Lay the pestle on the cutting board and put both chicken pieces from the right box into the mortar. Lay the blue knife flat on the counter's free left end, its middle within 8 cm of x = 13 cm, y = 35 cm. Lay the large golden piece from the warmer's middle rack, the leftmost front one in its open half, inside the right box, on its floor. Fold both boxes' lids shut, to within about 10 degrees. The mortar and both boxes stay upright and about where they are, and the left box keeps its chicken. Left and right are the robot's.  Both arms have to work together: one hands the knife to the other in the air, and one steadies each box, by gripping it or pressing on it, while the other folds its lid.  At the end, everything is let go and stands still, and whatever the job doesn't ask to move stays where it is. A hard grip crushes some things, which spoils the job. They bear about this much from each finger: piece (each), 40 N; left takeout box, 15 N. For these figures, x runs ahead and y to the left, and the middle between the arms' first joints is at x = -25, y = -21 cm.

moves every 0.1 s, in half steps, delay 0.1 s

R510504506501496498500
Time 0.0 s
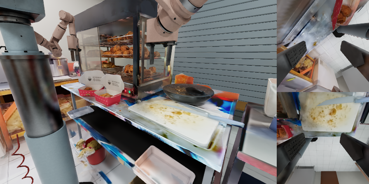C519 R524514392499600500572501431082e520480343 L359516521497600494513494401082e316486520

R522506512503494495500 L496502499
R548518524503484489500 L496502499
R569526532503474482500e523472471 L496502501
R591534543506468476493e522472469 L496502501
R608538551506460471493 L496502499
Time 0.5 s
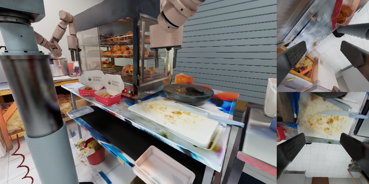C519 R535519399509600504584494446080e522478340 L359516521497600494513494401082e316486520

R607540555506460469483
R604540552505462467485
R598536551503462468479
R590534547502464470482
R583532545500466471476
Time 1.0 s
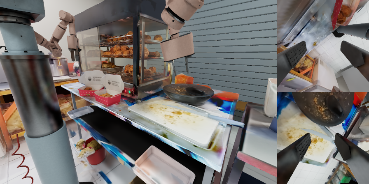C519 R562529413534593516593469482053e523477335 L359516521497600494513494401082e316486520

R583530543500468469481
R580530542500468469477
R577528538498468471482
R582532539497464468482
R587534542496460464487
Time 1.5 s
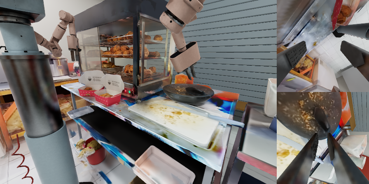C519 R583537425552580530581442513015e522480333 L359516521497600494513494401082e316486520

R576532533495464468495
R565528525497470474500
R544518517500482484496
R527510507502492491500
R513504503501496496500
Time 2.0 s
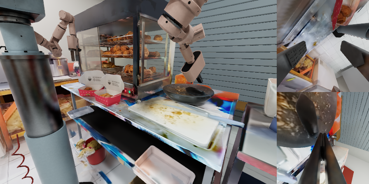C519 R599544432560568543557426536000e521482332 L359516521497600494513494401082e316486520

R506500500
R504500499
R504498499
R506498498
R504498499
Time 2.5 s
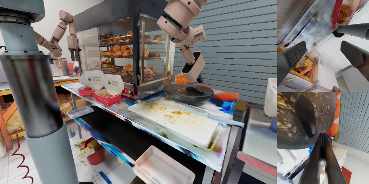C519 R599544432560567544556425537000e520482332 L359516521497600494513494401082e316486520

hold
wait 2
R510510506
R520522511501502502500
R528536519502504506500
R537544527504506505500
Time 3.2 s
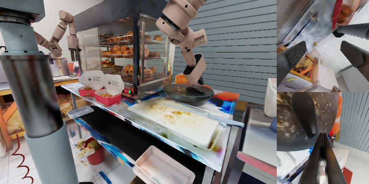C519 R603548433560568543557426537000e520482336 L359516521497600494513494401082e316486520

R532542526503504503500
R525536528
R521528523
R516522520
R502512508506508507500
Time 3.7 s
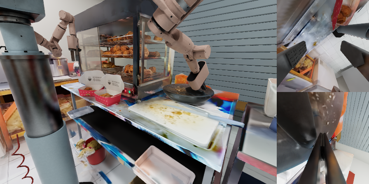C519 R611558438560568543558427536000e516479353 L359516521497600494513494401082e316486520

R491504496508512512500
R482504482507516517500
R476508467511526526500
R473510464511530530500
R469508465514536534500
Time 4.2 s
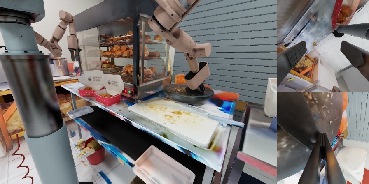C519 R607559436555574540575436516000e517478353 L359516521497600494513494401082e316486520

R466508468516542535500
R466510468516544535500
R464508477519544532500
R463506479521548529500
R470508483518538520500
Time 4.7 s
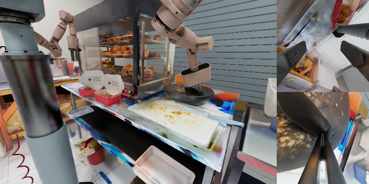C519 R597562428544584533589465471000e518479347 L359516521497600494513494401082e316486520

R476506488514528513500
R482494486508518508514
R489478489503508503506
R490462486502500501500
R488448487504494499500
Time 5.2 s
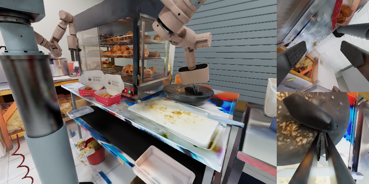C519 R592559426542585533584477451006e519482339 L359516521497600494513494401082e316486520

R487462491504488499517
R488480495506486498517
R487488499508484498522
R485490500510480497517
R484492500510480499522
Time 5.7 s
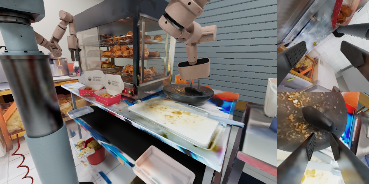C519 R588552425538582543590479462034e521482329 L359516521497600494513494401082e316486520

R482492501510478499517
R482492503512478499522
R482492503512478499518
R486494502508482498515
R490494501506488500510
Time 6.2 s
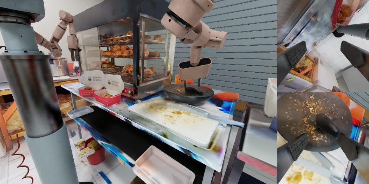C519 R583549426528576558596479480073e521484320 L359516521497600494513494401082e316486520

R496496501504494501500
R498500501
hold
hold
hold
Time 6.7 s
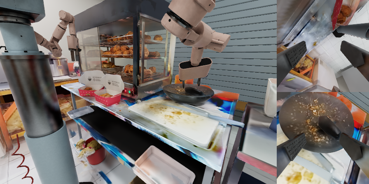C519 R581549427526575561597480484080e520484319 L359516521497600494513494401082e316486520

hold
R507500502496498495495
R512502505492496488495
R526504511487492477481
R535508519483488468482
R538506525481486464476
R540506524481484462481
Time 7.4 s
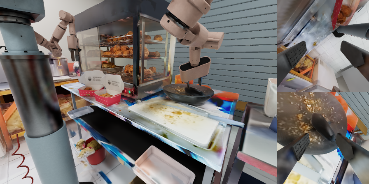C519 R588550429537575555591460493056e520484324 L359516521497600494513494401082e316486520

R540506524481486462474
R540506524481486462479
R538508525481486464476
R538510525482486466481
R534514526484488471483
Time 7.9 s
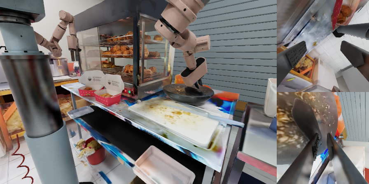C519 R600552434555568548571432514015e519484334 L359516521497600494513494401082e316486520

R532518526488492479488
R530526525495496489500
R527534523
R521532521
R515520523
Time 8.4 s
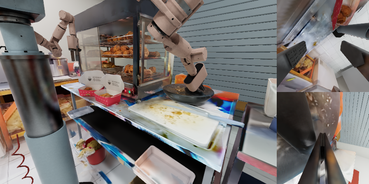C519 R608559439562564546560424525000e515482349 L359516521497600494513494401082e316486520

R503512510504506507500
R489506499508512512500
R481506485507516519500
R476508474510522528500
R475508470512532536500
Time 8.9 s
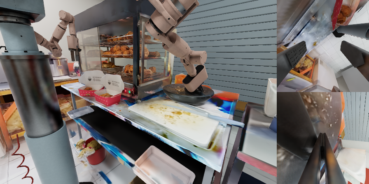C519 R607562440558568544571431512000e514480354 L359517521497600494513494401082e316486520

R473508470516540541500
R471504471515540539500
R469504469513540538500
R468500474512540534500
R467496478513540530500
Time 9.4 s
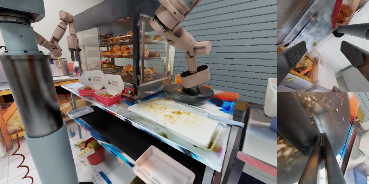C519 R599564432546582535589462473000e517478350 L359517521497600494513494401082e316486520

R470496481512534521500
R472498483513530517500
R479490485507518510514
R488478487503508503506
R490460486502500501500
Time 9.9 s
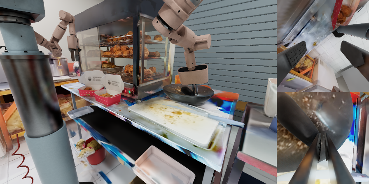C519 R592561428540585533583481447007e519480343 L359517521497600494513494401082e316486520

R487448485502494499500
R491462490503490497516
R491480498507484494516
R488488503509480495523
R487492506509476495518
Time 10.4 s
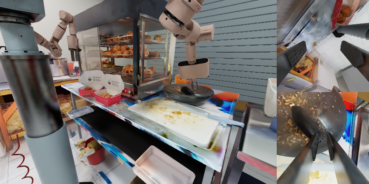C519 R589552427539583540587482454026e522480333 L359517521497600494513494401082e316486520

R487494506511476495523
R486494508513476494517
R485494506513476494522
R485492506513476494517
R489496505510482497515
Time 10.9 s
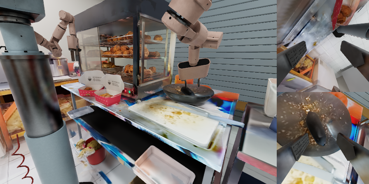C519 R585550430531576557595480475068e521482323 L359517521497600494513494401082e316486520

R492498502508486498510
R496498501504492499500
hold
hold
hold
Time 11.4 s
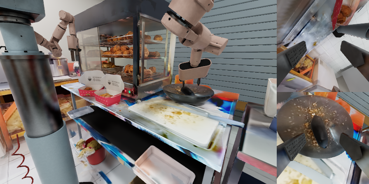C519 R583549431527572563596479483080e520484321 L359517521497600494513494401082e316486520

hold
R501510510
R502518520502498501500
R501536539507494504500
R503552555508494506500
R504550557506498507500
R503540555505498505500
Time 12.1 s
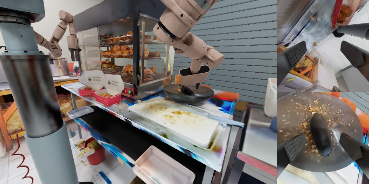C519 R585558438523571566597481486080e518486332 L359517521497600494513494401082e316486520

R503528539
R501522525
R502512520502500501496
R502508514
R500506508501502502482
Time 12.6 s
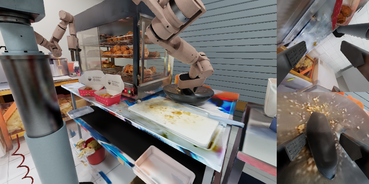C519 R586565445522570568598482487078e515484349 L359517521497600494513494401082e316486520

R500506506501502502483
R501504504500500500488
R501500502500500500492
R501500502500500500460
R500502500500500500460
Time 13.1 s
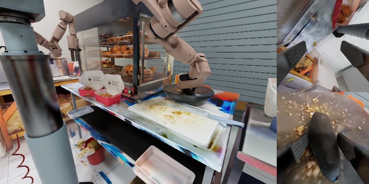C519 R586565446522570568598483486065e514483352 L359517521497600494513494401082e316486520

R500500500500500500460
hold
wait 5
R499488496
R496474493
R490456474497502503490
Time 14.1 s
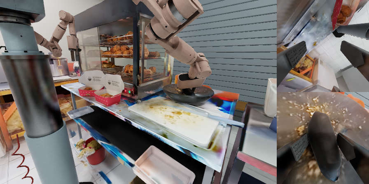C519 R585565446521570568598484486065e515483349 L359517521497600494513494401082e316486520

R488440458494508508490
R479436431487516514490
R485460446490512509490
R479458433486516508490
R460454411485536513490
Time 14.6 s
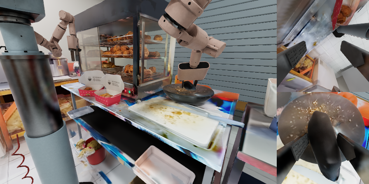C519 R580552434521578560596494474065e521482328 L359517521497600494513494401082e316486520

R473468435490522501490
R468476422487528499490
R443484402487552497490
R433492396486556487490
R430510407489560482490
